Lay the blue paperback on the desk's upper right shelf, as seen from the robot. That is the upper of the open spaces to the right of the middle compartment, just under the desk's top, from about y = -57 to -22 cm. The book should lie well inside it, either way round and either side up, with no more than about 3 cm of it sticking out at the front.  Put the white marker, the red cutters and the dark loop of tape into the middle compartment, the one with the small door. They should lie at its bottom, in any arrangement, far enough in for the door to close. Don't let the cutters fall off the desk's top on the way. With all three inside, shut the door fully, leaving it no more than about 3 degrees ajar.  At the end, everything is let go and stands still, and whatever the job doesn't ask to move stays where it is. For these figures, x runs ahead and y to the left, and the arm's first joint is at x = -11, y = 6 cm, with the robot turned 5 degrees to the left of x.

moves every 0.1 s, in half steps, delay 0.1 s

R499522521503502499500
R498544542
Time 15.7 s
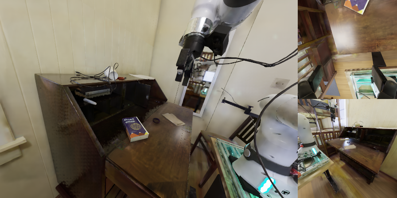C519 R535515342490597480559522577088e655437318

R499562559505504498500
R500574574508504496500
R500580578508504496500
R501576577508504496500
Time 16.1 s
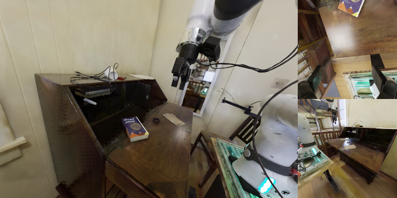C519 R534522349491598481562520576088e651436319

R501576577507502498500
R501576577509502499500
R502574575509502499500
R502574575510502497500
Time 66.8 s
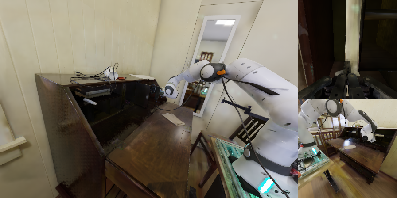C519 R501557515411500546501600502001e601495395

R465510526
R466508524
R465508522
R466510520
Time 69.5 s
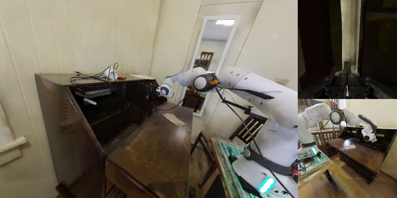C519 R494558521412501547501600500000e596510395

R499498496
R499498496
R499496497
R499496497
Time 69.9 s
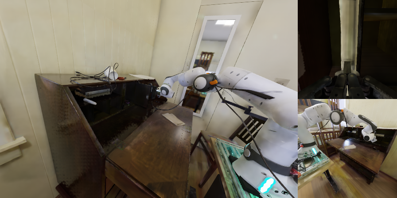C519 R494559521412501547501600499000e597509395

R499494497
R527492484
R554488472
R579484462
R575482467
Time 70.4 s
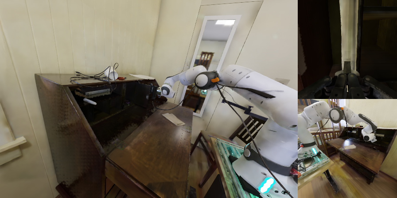C519 R498559518411501546500600499000e599503395

R576472457503502497500
R573464447503502491500
R562466450503502491500
R546448448506500477500
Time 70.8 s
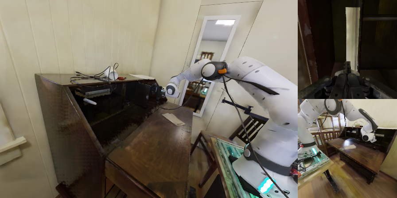C519 R507556514411503546502600499000e603490394

R529434449508498465500
R516422448510496453500
R507414449511496444500
R504410451510496442500
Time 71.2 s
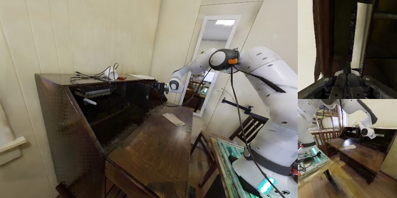C519 R510547507412515544518598503000e605476387

R504412453508498441500
R497418454509498444500
R490424454512498447500
R475438451515496452514
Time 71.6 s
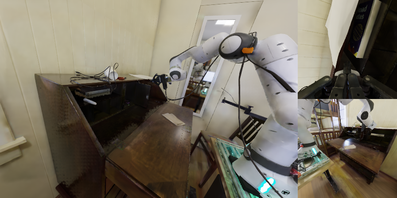C519 R508533497419540542548587511000e603462375

R463450449518496455514
R465466460514496467510
R456474461516496472518
R450478461517496474516
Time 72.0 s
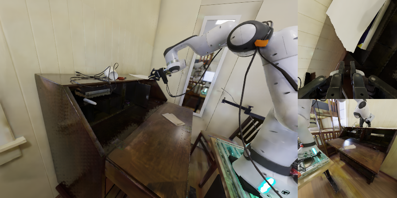C519 R503527489425551541562576519015e601457367

R444478461520494473515
R433476455522494474522
R427474453524494474516
R426474451523492476513
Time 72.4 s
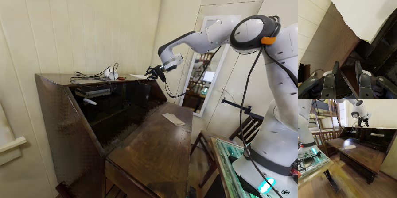C519 R495525480430558542571564529038e598456362

R442478467519496483500
R443476470519496483516
R441476469521494482516
R430472463524494479513
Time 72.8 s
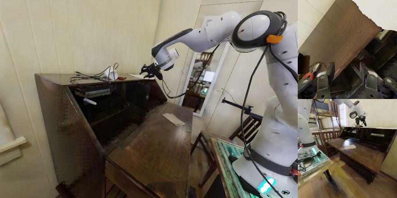C519 R486524472434562543576553538054e594456357

R438476470520496484500
R429476467522496484516
R425478467523494483516
R415476464526492479513
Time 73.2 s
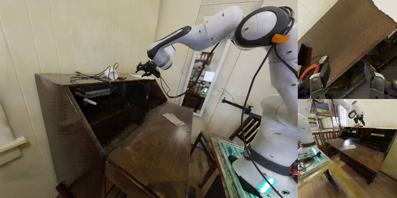C519 R479522464439565545578542546071e590456351

R424478474522494484500
R414482474527490484509
R409482481531488483509
R414482487531490485507
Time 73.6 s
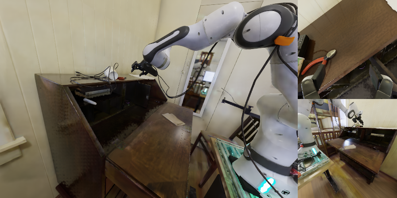C519 R472521457443567548580530553085e586457346

R412488497532490488500
R414492504533490490500
R418492512534488493500
R430488514529492495500
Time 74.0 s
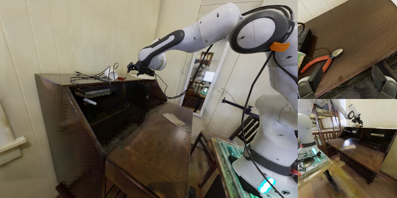C519 R466523455446566552579518559088e581461344

R432486512528492497500
R435482511528492499500
R434480507528490499500
R433482504526490498500
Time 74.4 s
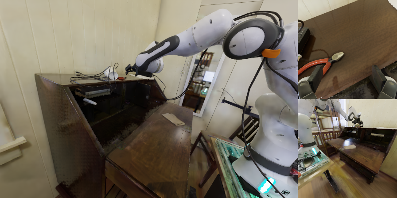C519 R463525457447564556578510562088e578465344

R434482502526490498500
R434482502526490498500
R438480502523490500500
R443478499521490501500
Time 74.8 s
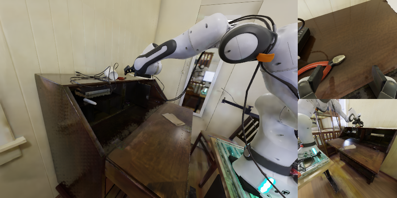C519 R460527458447561558577505564088e575468344

R446476496518492502500
R451474496516492501500
R453474496515492501500
R453474494515492501500
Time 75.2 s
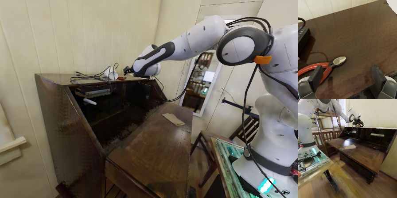C519 R459527459447560559576503565088e574470344

R456476493512494502500
R464478494510496501500
R476482496506498502500
R487486500
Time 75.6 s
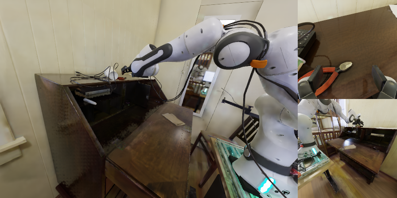C519 R454525457445557561574499567088e572473344

R497492501
R505496504
R506500502
R504502499
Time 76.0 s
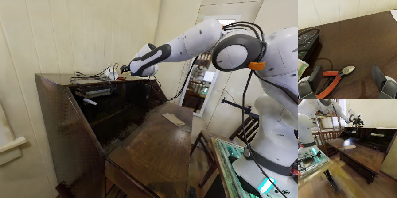C519 R453524458445556562574498568088e571474344

R505504498
R505504498
R505504498
R503504497
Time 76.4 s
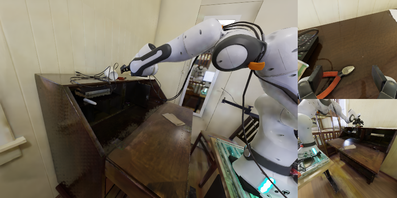C519 R453524458445556562574499567088e571474344

R503504497
R503504497
R503502497
R501502496
R501500496
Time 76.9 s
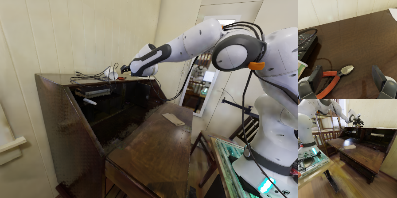C519 R453524458445556562575500567088e572474344

R501498496
R501498496
R501498496
hold
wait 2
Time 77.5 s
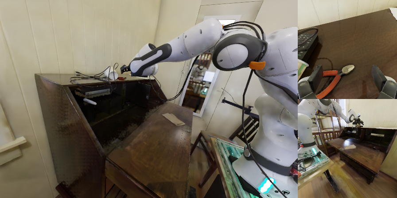C519 R453524458445556561574500567088e572473344

hold
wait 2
R490518509
R481534517
R481536519
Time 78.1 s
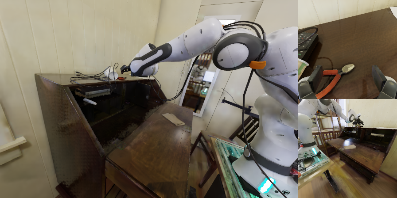C519 R453525457445557561574501567088e572473344

R480534521
R480530521506498500500
R480526516506498502500
R481524517508498503500
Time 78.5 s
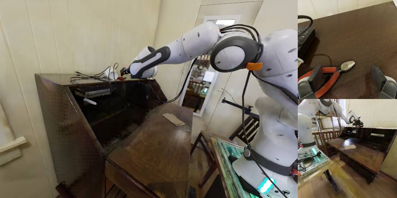C519 R453531458445559560574502567088e571475346

R481514517508498503500
R483508517509498503500
R475502512509498503489
R470498507509498503489
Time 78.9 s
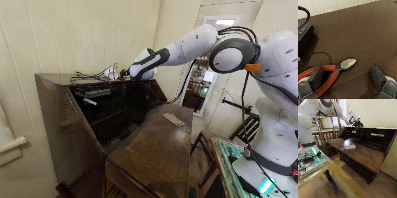C519 R453533458445559559574502567085e571476346

R466498505508498503492
R470502507508500503500
R469504504508500503489
R470506502506500502489
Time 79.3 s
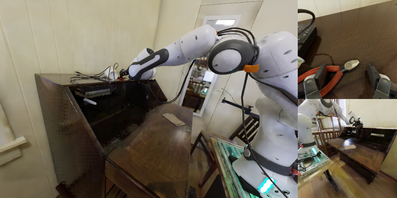C519 R451532457444558559574501568074e570477346

R468506501506502502492
R468506500
R473506503506502502460
R477504505506502500460
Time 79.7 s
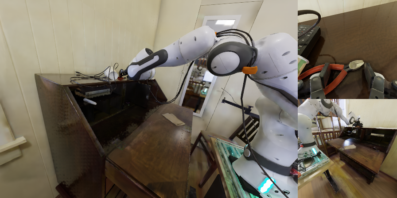C519 R449532456444558559573501568064e569478346

R482506509504504499460
R486506510504504499460
R486506510504504501460
R485506507504502501467
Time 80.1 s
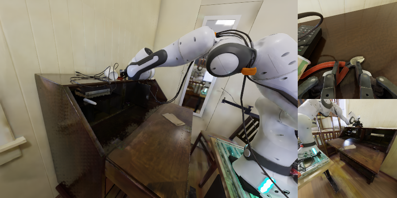C519 R448531456444557560573501568024e569480346

R487508506504502501476
R490512505502502501486
R495510502502502501491
R497510501500500500492
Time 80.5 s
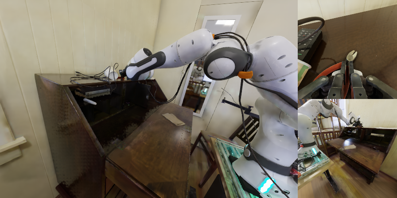C519 R446531457444556561574500567009e568481346

R501510498500500500492
R503510499
R505510498
R505510498
R505510498
R505510498
R505510498
R505510498
R505510498
R505510498
R505510498
R505510498
R505510498
R505510498
R505510498
R505510498
R505510498
R505510498
R508492496
R513472494
R515454493
R518436491
R518436491
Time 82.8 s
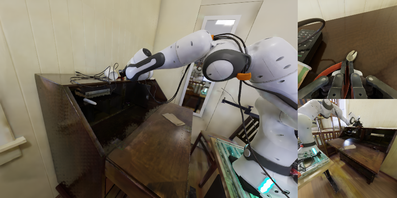C519 R446531458444555562574500567009e567482346

R518440491
R518452491
R518462491
R516466491
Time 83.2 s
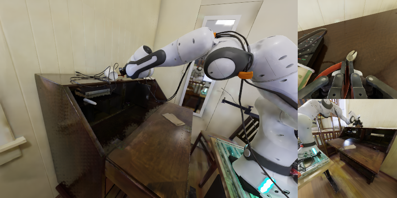C519 R446527457444555562574500567009e568481345

R516466491
R513466492
R511470493
R508480496
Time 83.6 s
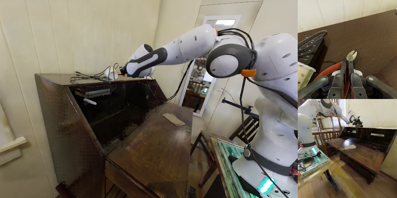C519 R447525457444556562574501567009e569479345

R505492498
hold
R497506501
R495506502
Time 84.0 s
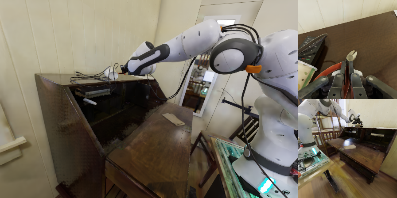C519 R449523456445556561574501567009e570476344

R493502502
R492500504
R492500504
R492500504
R492498504
R494498504
R494498506
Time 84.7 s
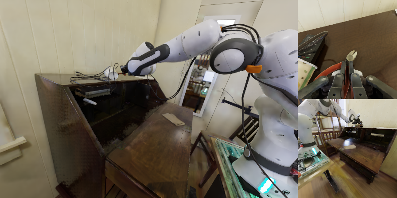C519 R448523456444557561574500567009e570476344

R494498506
R495498507
R498498506
R499498504
hold
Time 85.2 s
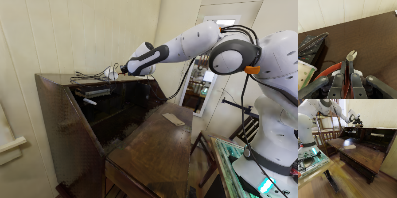C519 R448523456444556561574500567009e570477344

hold
hold
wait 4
R529502485497512501492
R553502470495522502492
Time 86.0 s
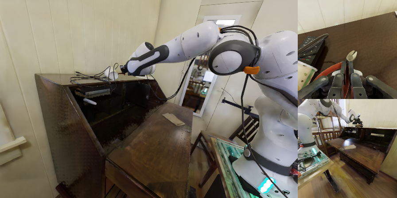C519 R448523456444556562574500567009e569476342

R577502455495532502492
R593502439492538504492
R606502433492540504492
R613504436490540505492
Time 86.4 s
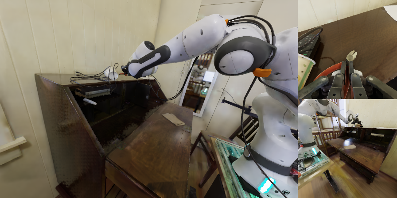C519 R456523451453555569583502556009e569474331

R618506441490542505492
R621508445490542505492
R615506449490540505492
R609524462492532506492
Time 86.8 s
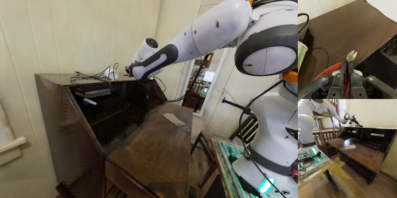C519 R468524443463557573591505542009e571471317

R603540472492524506492
R584538485492518506492
R567548502494506506492
R550554513495494509492
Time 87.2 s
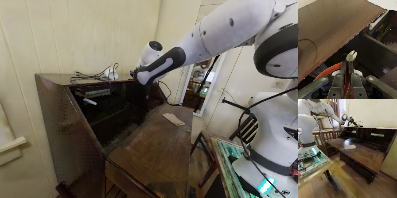C519 R480531439470560575594507532009e573471310

R541568521493486508492
R533552516491486507492
R528550516489484507492
R523546514489480507492
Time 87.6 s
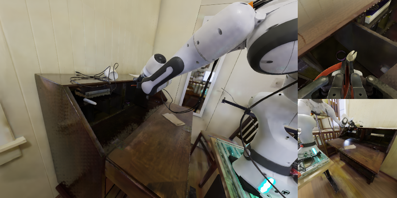C519 R484542443466559573593509536009e572470315

R521558514488476509492
R518540510489480507492
R516538516491482507492
R509540518492484506492
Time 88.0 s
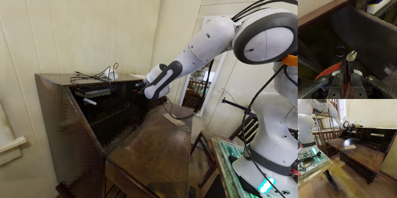C519 R486553447458560568589513543009e574467330

R503550516492486506492
R493558525493492508492
R484562535495498509492
R476560538495500507492
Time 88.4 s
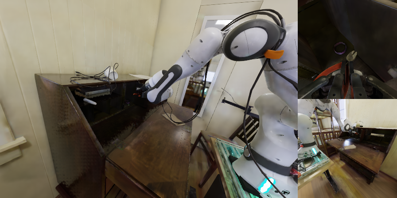C519 R487562450453561563586519547009e576468343

R466566543495504509492
R456572548496510511492
R456564546496512511492
R447562554497514514492
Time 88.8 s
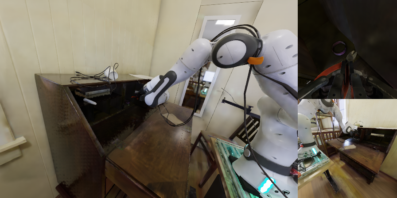C519 R483571455451561562586523545009e573475350

R438560557497516516492
R448544547495512513492
R440540551495514513492
R433534557495514515492
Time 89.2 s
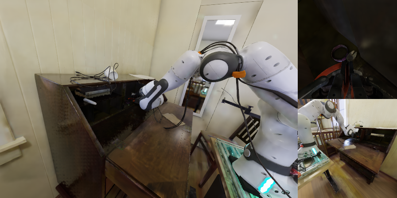C519 R476579461451559564587529540009e568488353

R425528558498512512492
R418528558503506510492
R418528552508496501492
R422528543511490493492
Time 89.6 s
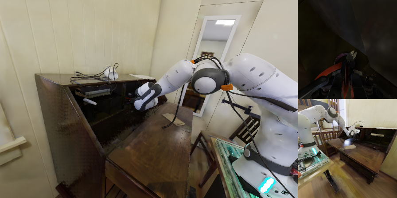C519 R467582468450557566587534536009e565500356

R440522532509490493492
R446518528509490493492
R452514522510490491492
R457512521510488491492
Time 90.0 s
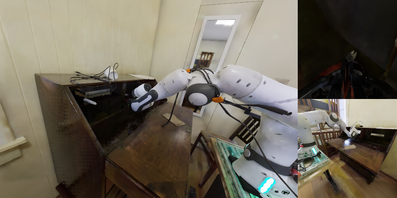C519 R459585472449555566586531541009e564512359

R466512513507490492492
R473514512507492492492
R478516509506492489492
R479516505506492489492
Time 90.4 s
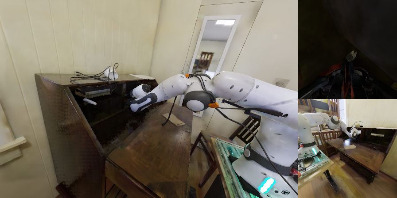C519 R455587474447554565584527546009e566519362

R480516504506490489492
R480518504506490489492
R482518504506490489492
R484516503505492491492
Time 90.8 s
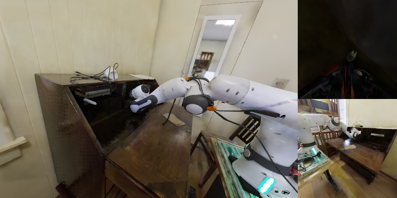C519 R452588474446554565583524550009e567524364

R489512500503494492492
R492508499503496492518
R493506495503496492518
R495506496503496492517
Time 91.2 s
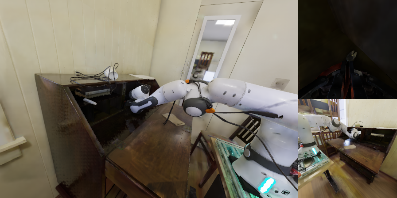C519 R451589475445553564583524551014e569527366

R498508495501498492508
R499510497501498492500
R501508498
R503508499
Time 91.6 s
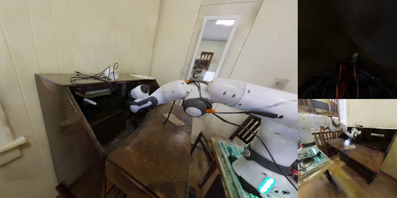C519 R450589475446554564582521553027e569528366

R503506499
R503506499
R503506499
R503506499
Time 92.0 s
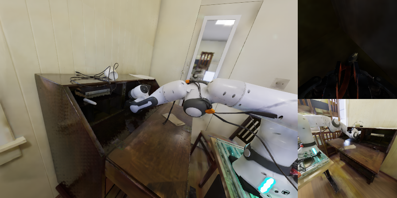C519 R451589475446555564582520553027e569528366

hold
R498494499
R498492499
R498492499
